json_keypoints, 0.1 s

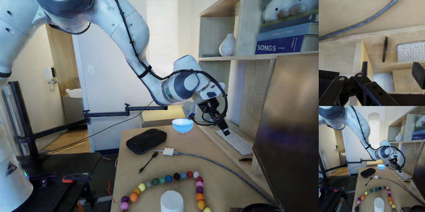R 750 189 169, 52 -4 -85, 9 100 0, 70. Camera 452 -386 456, 5 96 -28, 100 -6 -3
{"arm": {"points": [687.6, 194.5, 271.6, 745.9, 144.6, 169.1, 754.0, 234.1, 169.5]}}

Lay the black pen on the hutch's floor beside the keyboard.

{"arm": {"points": [660.1, 195.9, 296.1, 716.6, 147.1, 192.0, 723.0, 236.9, 192.3]}}
